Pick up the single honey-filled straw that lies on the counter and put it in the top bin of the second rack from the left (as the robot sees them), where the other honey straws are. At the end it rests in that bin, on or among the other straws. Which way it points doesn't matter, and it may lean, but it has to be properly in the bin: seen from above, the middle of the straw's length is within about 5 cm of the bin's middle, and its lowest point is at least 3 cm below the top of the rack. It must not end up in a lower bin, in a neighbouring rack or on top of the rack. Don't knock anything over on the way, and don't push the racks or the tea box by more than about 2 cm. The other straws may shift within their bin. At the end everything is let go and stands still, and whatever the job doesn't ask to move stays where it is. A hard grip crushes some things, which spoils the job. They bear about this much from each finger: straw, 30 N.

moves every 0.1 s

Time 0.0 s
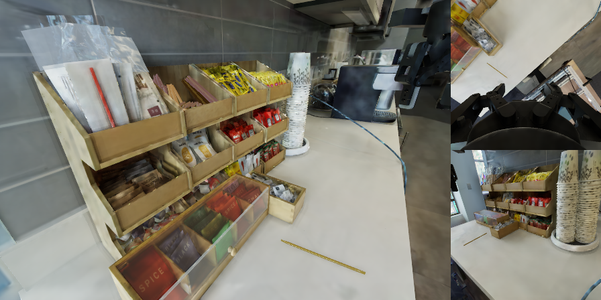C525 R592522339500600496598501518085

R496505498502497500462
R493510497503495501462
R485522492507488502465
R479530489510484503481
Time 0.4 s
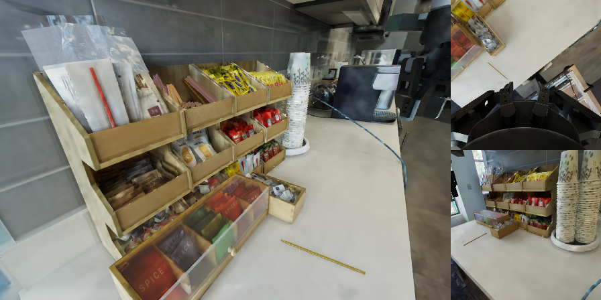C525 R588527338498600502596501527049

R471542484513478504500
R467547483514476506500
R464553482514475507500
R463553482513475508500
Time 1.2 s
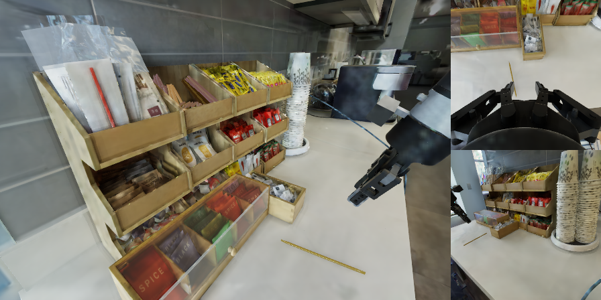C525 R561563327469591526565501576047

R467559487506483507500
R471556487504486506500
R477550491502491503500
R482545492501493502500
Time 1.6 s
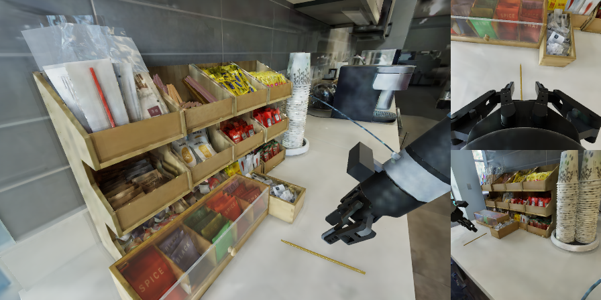C525 R551582324458587525552500585047

R489537495501496501500
R493532496
R497523497
R500517497
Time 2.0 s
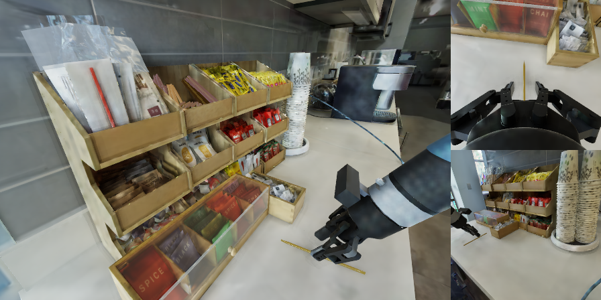C525 R547591323456586525550500587047

R502509497
R502506498
R502504498
R502503498
R502503498
R502503498
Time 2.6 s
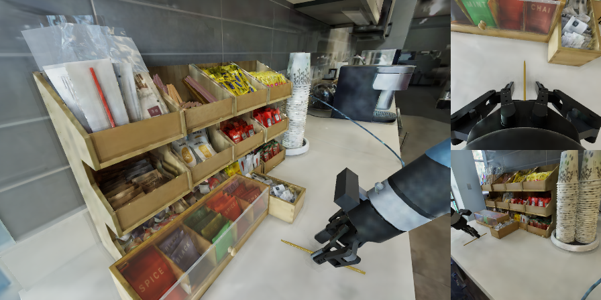C525 R547593323456587525549500587047

R501502499
hold
hold
R502503499500500500460
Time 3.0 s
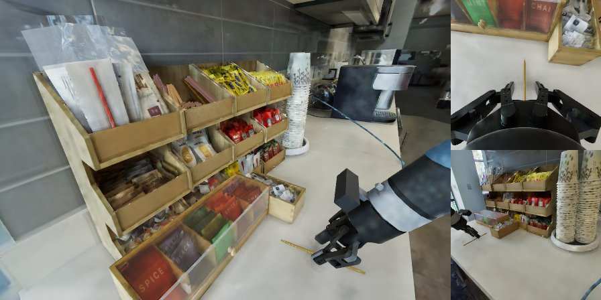C525 R548593323456587525549500587045

R503506498500499500460
R502505499500499500463
R501502500500500500479
R500500501500500500494
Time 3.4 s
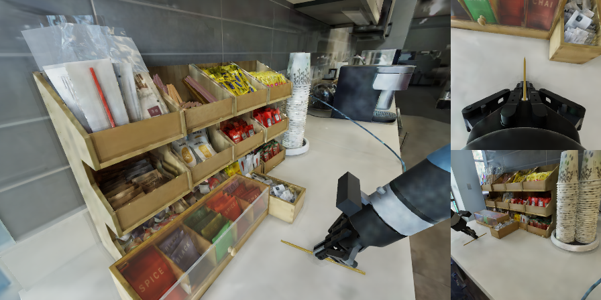C525 R548594322456587524549500587007

hold
hold
hold
R500494501
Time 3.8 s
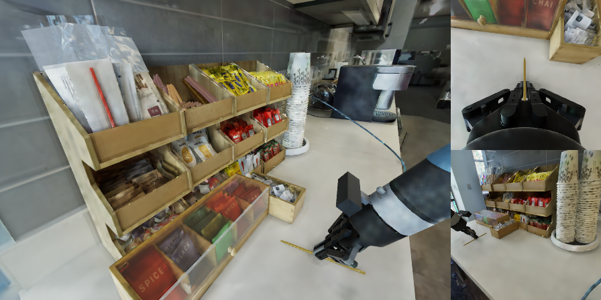C525 R548594322456587524549500587007

R500489501
R499475501
R499465502501499502500
R497448504502498504500
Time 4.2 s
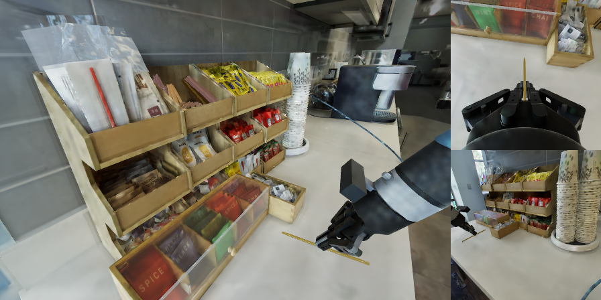C525 R548585322456586524548500588007

R496439505503497505500
R493431507504495508500
R492429508505493510500
R490429511505492512500
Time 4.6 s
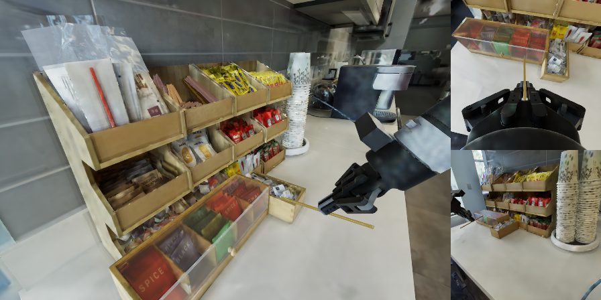C525 R546562325446580525542501591007

R488429513506491512500
R486432515506491514500
R484433516506490515500
R481435519505490515500
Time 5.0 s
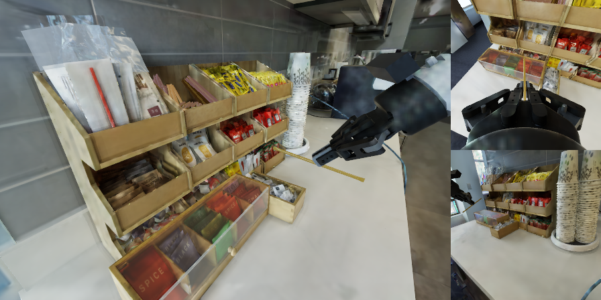C525 R541538330430568522531501595007

R479435521505490515500
R474438525504491514500
R470442528503491514500
R464451532503492511500
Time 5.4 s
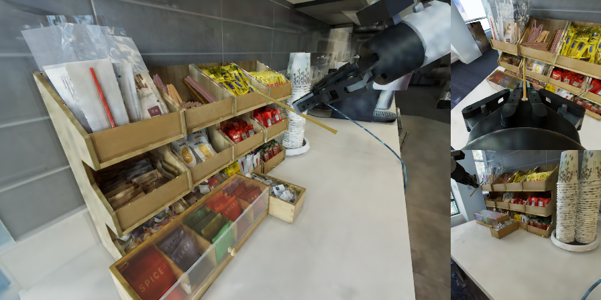C525 R531517339417554516519501598007

R461458533502493510500
R463471530502496507500
R467480527501497505500
R477490519
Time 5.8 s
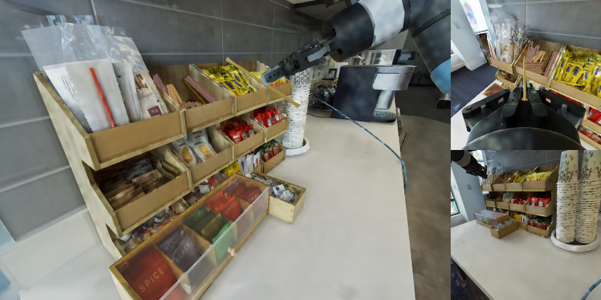C525 R518507350412547512514501599007

R483492513
R492496505
R496497502
hold
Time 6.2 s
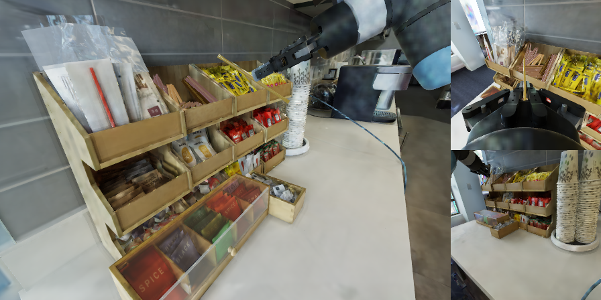C525 R515506352412546512513501599007

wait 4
R494497503
R488495506
R473492515500500501500
R463490520
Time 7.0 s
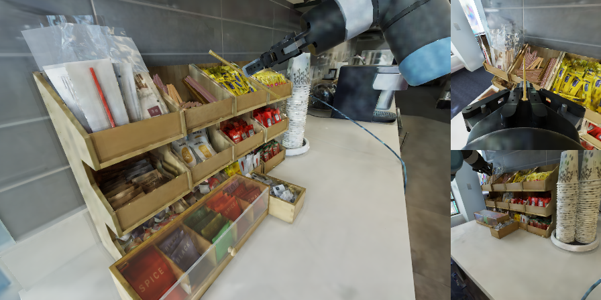C525 R509504355412545512513500599007

R453488527500500502500
R451488529
R451492531
R453495531
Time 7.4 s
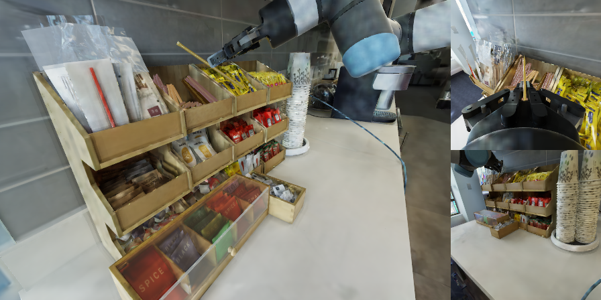C525 R491500366411544512513500599007

R460503528
R465508525500500499500
R479519515500500497500
R488526507499500496500
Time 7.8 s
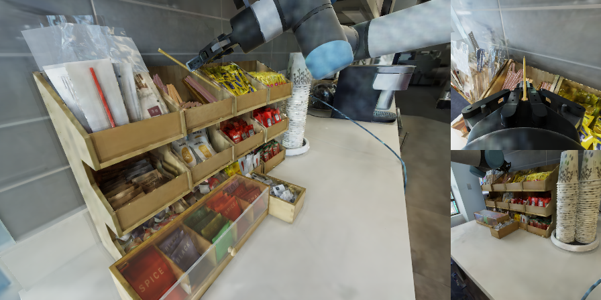C525 R480503374412546512513500599007

R498527500499500495500
R500524499499500496500
R502517498500500497500
R502513498
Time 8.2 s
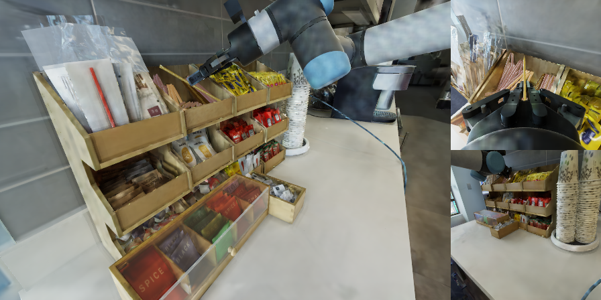C525 R480510374414549511513500599007

R501507499
R501505499
R500503500
R500502500
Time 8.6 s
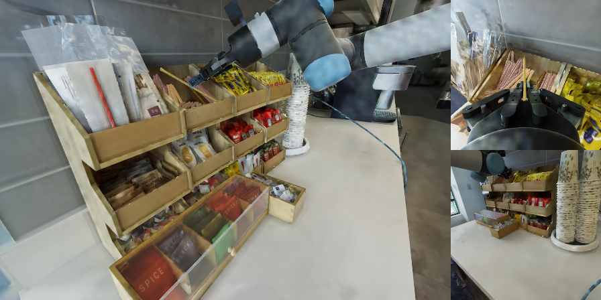C525 R480511374414549511513500599007

R500502500
hold
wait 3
R501500499500500499536
R502500499500500499536
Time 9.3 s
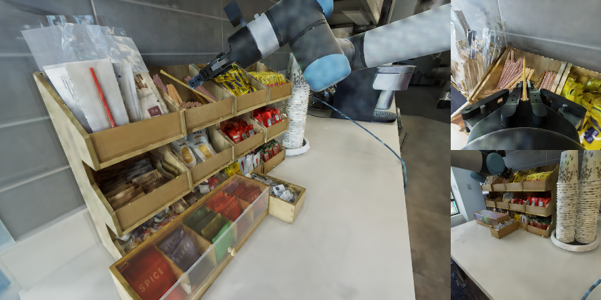C525 R480512374414550511513500599016

R505498499500500500533
R508495499500500500520
R519490498500500500508
R529487497
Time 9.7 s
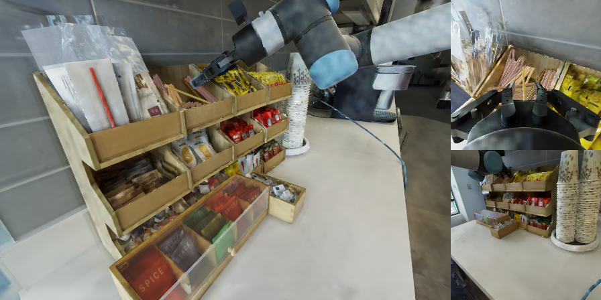C525 R484511373414551511513500599043

R543486496
R550488495
R548490495
R541492496
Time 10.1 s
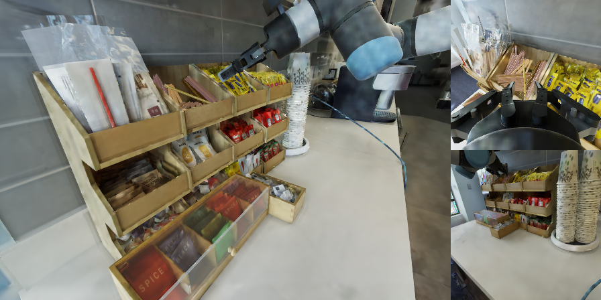C525 R500507370414551511513500599043

R529495498
R521496499
R510498500
R505498500
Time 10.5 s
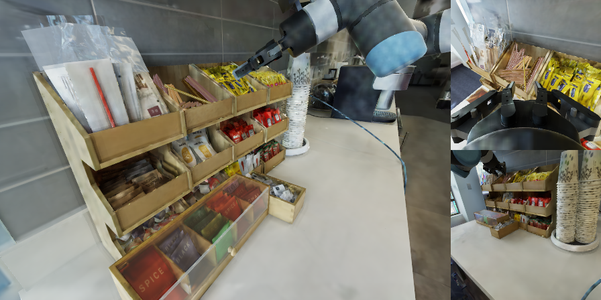C525 R507507370414551511513500599043

R502498501
R502498501
R502498501
hold
hold
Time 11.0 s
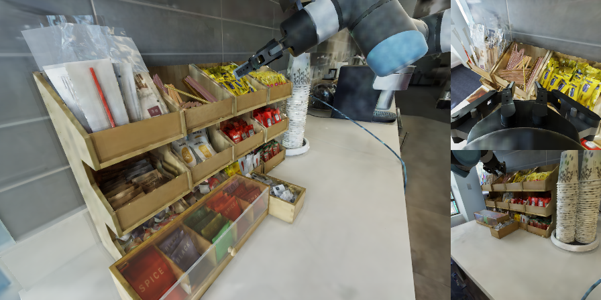C525 R507506370414550511513500599043

hold
hold
hold
hold
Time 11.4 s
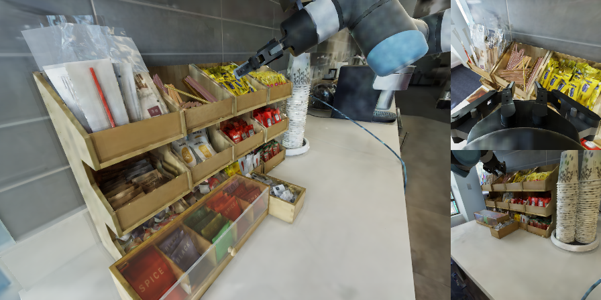C525 R507506370414550511513500599043

hold
hold
hold
hold
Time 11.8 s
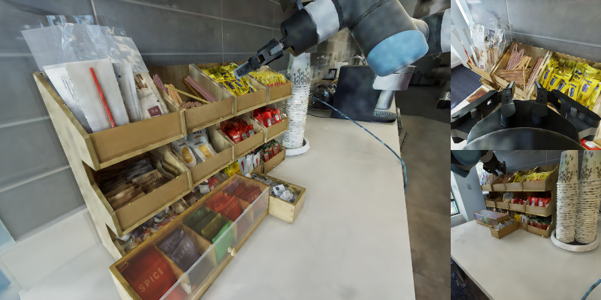C525 R507506370414550511513500599043

hold
hold
hold
hold
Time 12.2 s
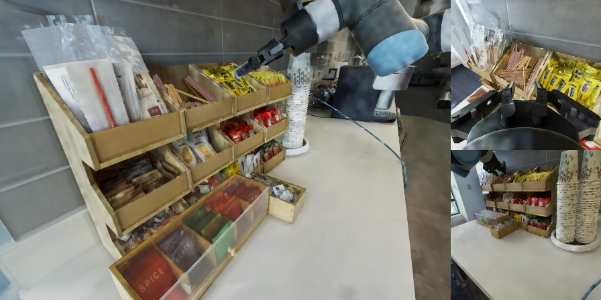C525 R507506370414550511513500599043

done
